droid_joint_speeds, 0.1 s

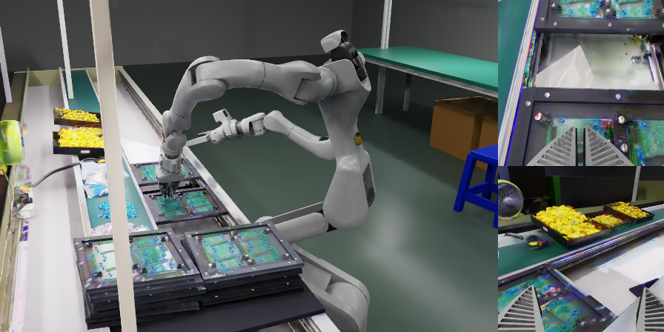R joints -78 0 1 -125 0 -46 -1, 512 -250 108, 94 -4 -33, -4 -100 2, 118. L joints -41 46 145 -101 -96 18 -3, 431 138 11, 34 -38 -86, -75 -66 0, 7. Base. Camera -533 1759 806, 34 -88 -34, -93 -36 0

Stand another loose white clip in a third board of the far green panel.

[0.00, 0.00, 0.00, 0.00, 0.00, 0.00, 0.00, 0.02, -0.12, 0.20, 0.11, -0.16, 0.25, -0.09, -0.08, 1.00, 0.000, 0.000, 0.00]
